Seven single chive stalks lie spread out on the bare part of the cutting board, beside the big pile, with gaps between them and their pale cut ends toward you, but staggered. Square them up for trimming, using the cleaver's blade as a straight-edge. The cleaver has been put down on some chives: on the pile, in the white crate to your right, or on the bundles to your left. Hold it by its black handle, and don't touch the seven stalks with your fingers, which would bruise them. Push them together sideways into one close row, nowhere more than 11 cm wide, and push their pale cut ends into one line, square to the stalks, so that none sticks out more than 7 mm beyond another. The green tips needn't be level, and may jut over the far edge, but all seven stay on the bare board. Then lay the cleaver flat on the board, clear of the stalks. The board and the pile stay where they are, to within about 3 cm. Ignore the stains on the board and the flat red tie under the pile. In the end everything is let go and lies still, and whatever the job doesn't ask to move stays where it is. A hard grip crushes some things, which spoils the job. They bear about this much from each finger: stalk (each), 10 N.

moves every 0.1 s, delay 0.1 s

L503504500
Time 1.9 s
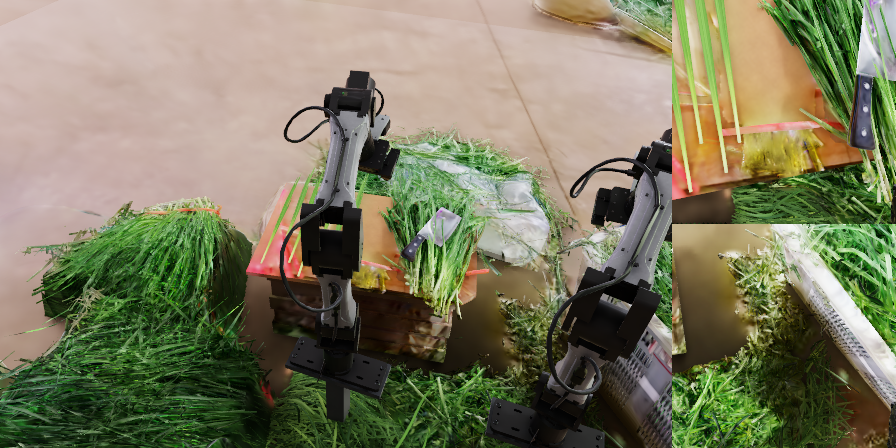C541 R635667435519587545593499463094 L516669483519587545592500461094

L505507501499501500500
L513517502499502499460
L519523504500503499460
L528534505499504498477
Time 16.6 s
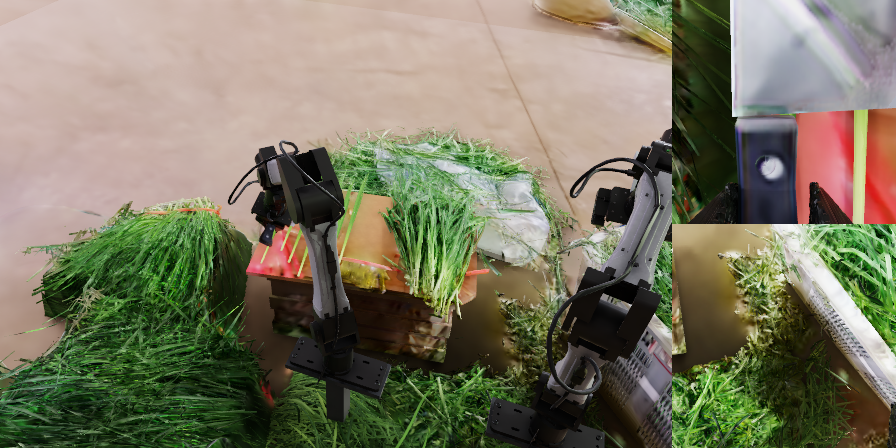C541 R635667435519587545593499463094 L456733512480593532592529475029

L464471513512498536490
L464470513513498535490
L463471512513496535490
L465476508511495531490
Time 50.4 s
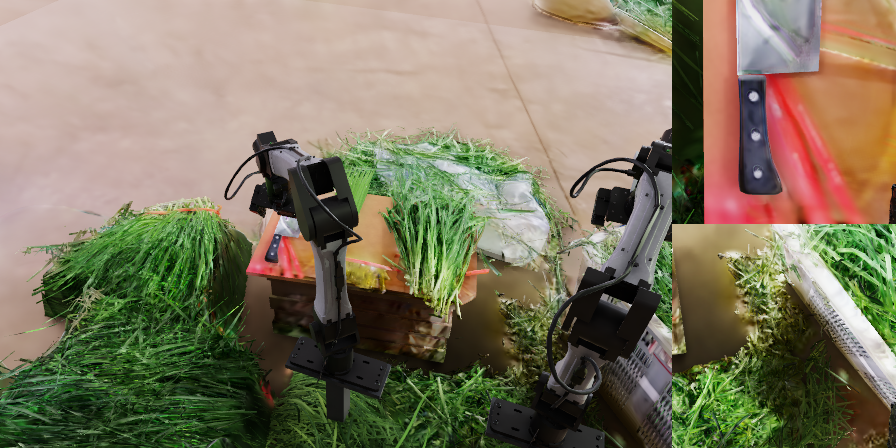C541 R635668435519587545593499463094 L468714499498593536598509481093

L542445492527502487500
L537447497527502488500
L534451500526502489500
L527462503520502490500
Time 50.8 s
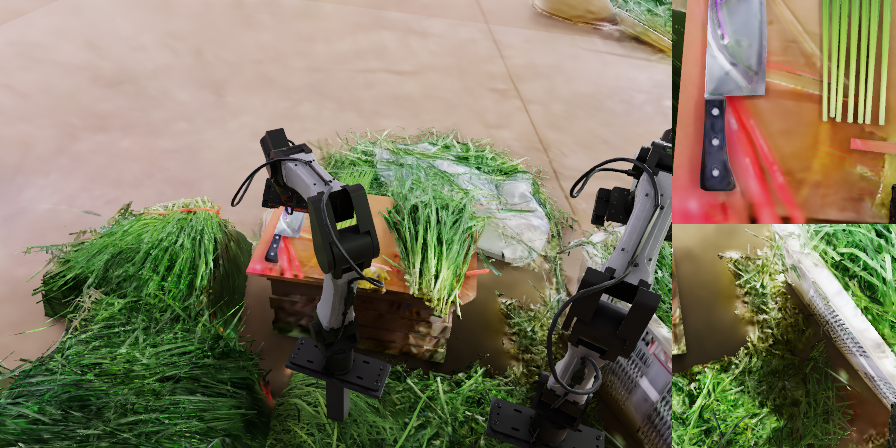C541 R635668435519587545593499463094 L478700494507583555598504481093

L521470504516501492500
L514478506511501493500
L511483506509502495500
L509485506508502496500
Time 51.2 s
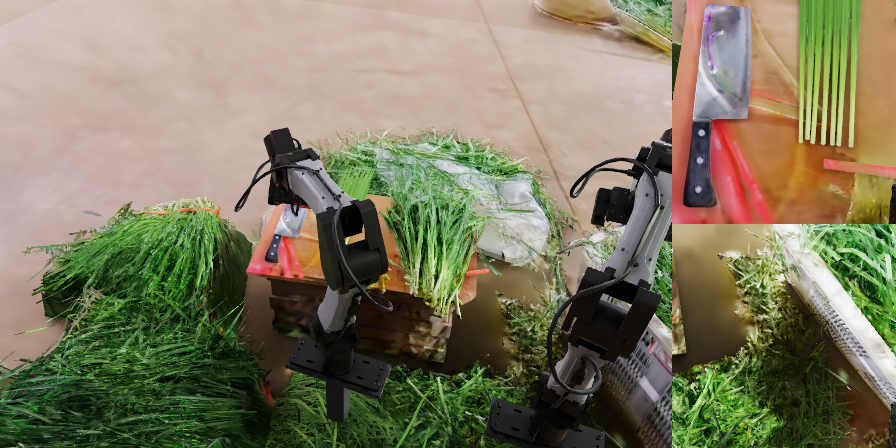C541 R635668435519587545593499463094 L482695493511577563598501482093

L508485505508502497500
L508486505507501497500
L507486505507501497500
L506487504506501498500
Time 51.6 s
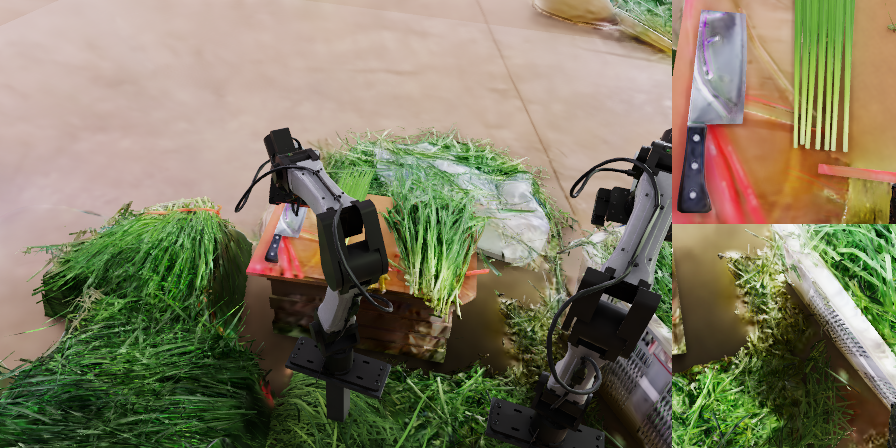C541 R635668435519587545593499463094 L483694494512575565598500482093

L505491503504501499500
L503496502
L501499501
hold
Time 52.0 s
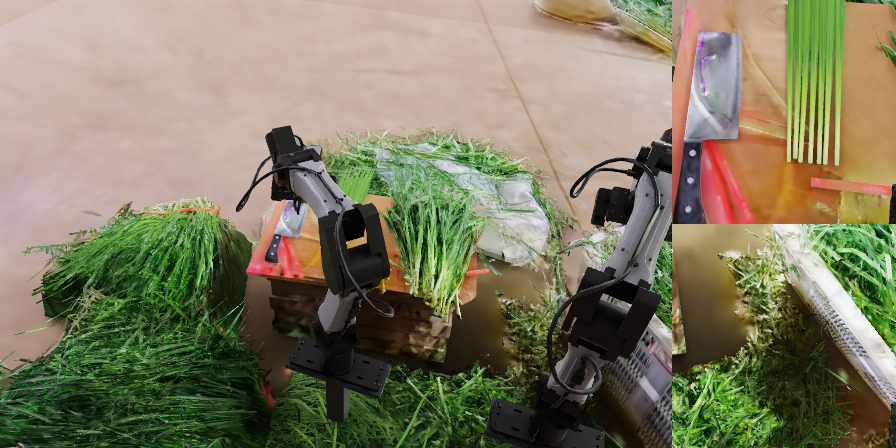C541 R635668435519587545593499463094 L484691495514572568598499481093

hold
hold
hold
hold
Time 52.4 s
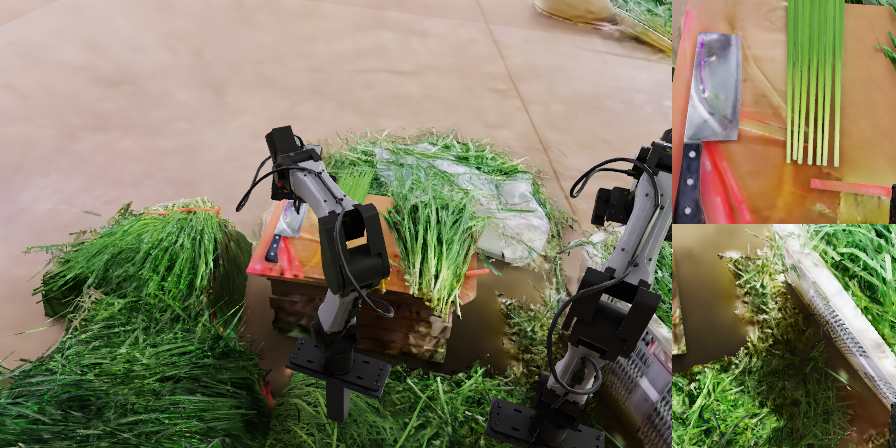C541 R635668435519587545593499463094 L484691495514572568598499481093

hold
hold
hold
hold
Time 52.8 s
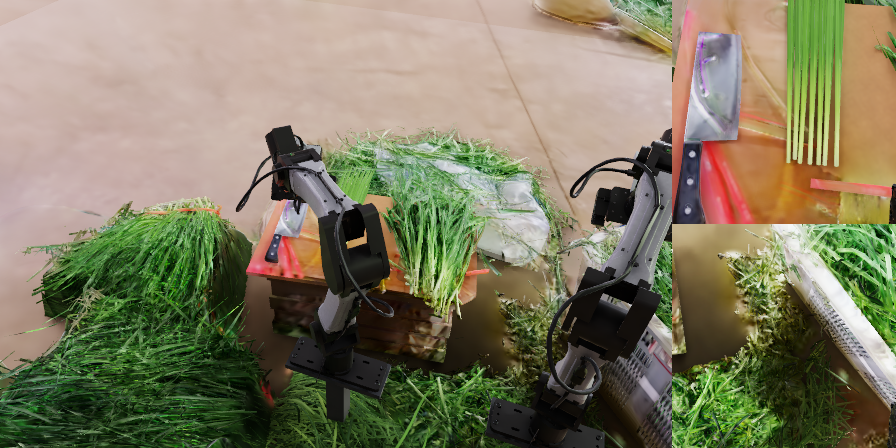C541 R635668435519587545593499463094 L484691495514572568598499481093

hold
hold
hold
hold
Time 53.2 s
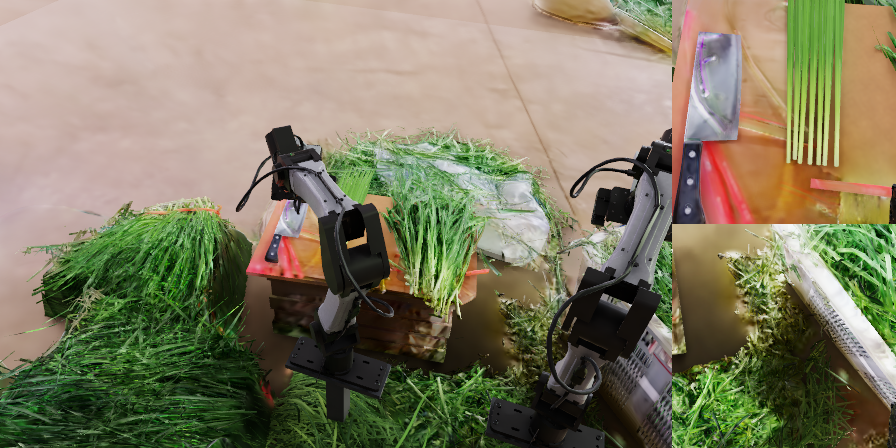C541 R635668435519587545593499463094 L484691495514572568598499481093

done
